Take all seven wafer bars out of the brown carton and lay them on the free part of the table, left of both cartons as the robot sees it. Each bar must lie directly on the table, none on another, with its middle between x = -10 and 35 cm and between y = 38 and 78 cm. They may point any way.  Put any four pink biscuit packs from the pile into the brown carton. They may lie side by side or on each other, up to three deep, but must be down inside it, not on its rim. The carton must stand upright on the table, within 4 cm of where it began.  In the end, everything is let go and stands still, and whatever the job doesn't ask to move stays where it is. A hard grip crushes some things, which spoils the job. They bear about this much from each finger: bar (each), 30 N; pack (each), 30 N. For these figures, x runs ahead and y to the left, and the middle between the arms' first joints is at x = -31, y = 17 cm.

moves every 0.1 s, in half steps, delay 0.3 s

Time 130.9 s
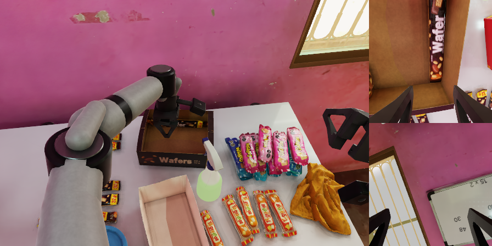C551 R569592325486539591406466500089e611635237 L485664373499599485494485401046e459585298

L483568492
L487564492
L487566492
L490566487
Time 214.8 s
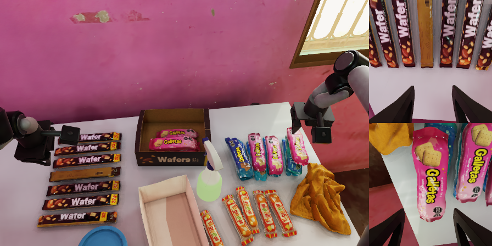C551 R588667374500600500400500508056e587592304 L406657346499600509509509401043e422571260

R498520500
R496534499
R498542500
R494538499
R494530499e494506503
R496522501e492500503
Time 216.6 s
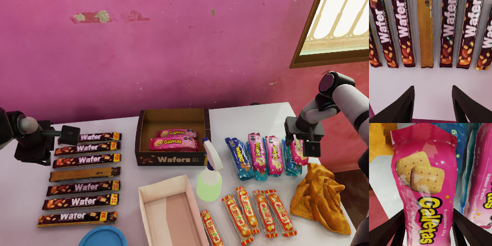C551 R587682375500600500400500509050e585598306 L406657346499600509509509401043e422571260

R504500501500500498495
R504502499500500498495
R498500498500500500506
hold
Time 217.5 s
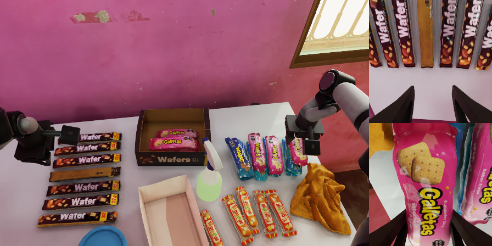C551 R587681375500600501400500508046e585598305 L406657346499600509509509401043e422571260

R501416504
R493414509504506501500
R483428510504510501500
R466460510504516502500
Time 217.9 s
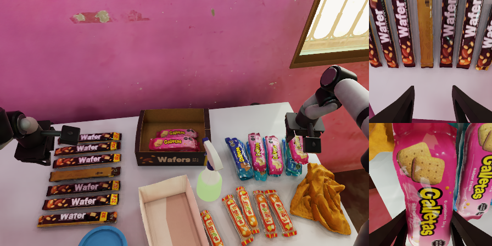C551 R586676374500600500400500508046e585595305 L406657346499600509509509401043e422571260

R452482514506522503500
R437490516505522505500e474472495
R437488518505522505500
R437486520507524505500
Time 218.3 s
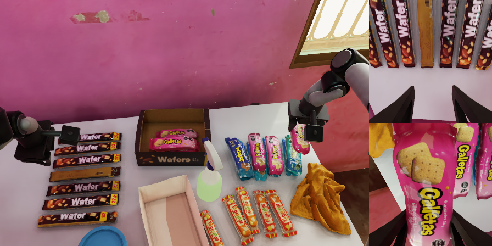C551 R582665375499600501402499518046e582586303 L406657346499600509509509401043e422571260

R438490514507524505500
R440492511505522505500
R448492512506524503500
R448492514506524503500
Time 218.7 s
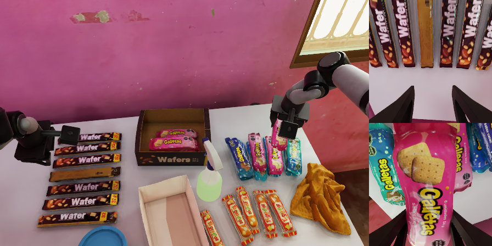C551 R569665378496600505406494534045e579582302 L406657346499600509509509401043e422571260

R444494511505524505500
R442494513505524505500
R442494511506524503500
R440494511504522502500
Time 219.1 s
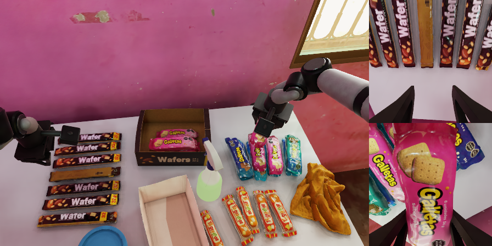C551 R558665380494599509413490549045e579579301 L406657346499600509509509401043e422571260

R434494510503522504500
R436494512505522505500
R438494510505522505500
R438496510505522505500
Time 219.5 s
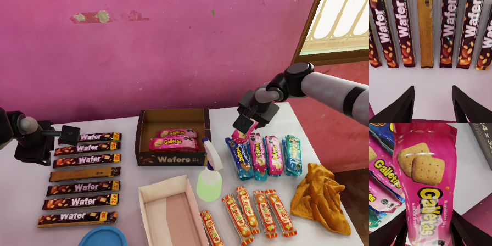C551 R547664382494599513424487563045e578578300 L406657346499600509509509401043e422571260

R436496510505522505500
R434496512505522505500
R432494512505522505500
R432494512505522507500
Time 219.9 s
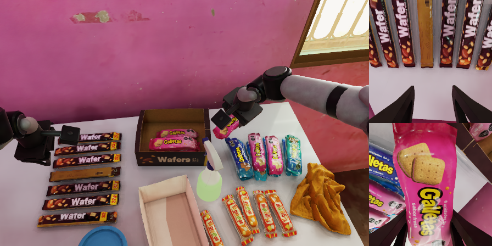C551 R536664384494598517436483575045e574577302 L406657346499600509509509401043e422571260

R428492513507522507500
R428494515507522507500
R428496513507522507500
R428498513507522507500
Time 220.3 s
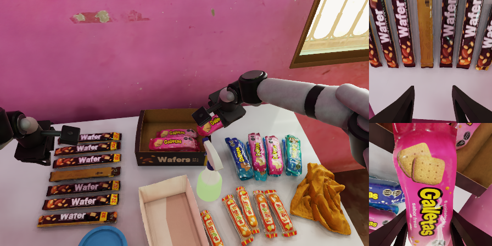C551 R525665386496598520451480585045e568578304 L406657346499600509509509401043e422571260

R434496514507524507500
R434496514507524507500
R434498514507524507500
R434500512505522507500
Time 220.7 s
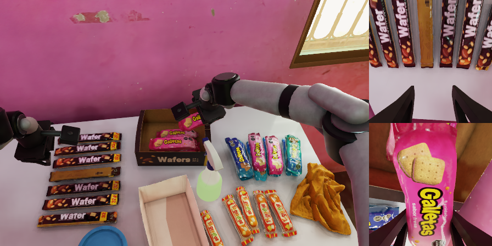C551 R512664388496597525466476591045e560580307 L406657346499600509509509401043e422571260

R434500512505522505500
R440508511505520505500
R445516507505516505500
R465532506503510504500
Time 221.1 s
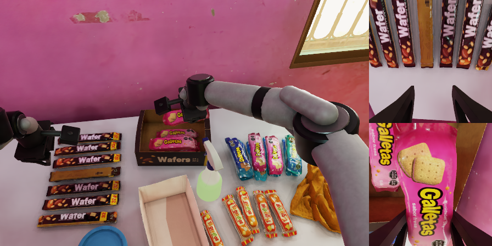C551 R501664390498596528483472594045e550584309 L406657346499600509509509401043e422571260

R479542505504506502500
R491548507
R499546508
R501534508
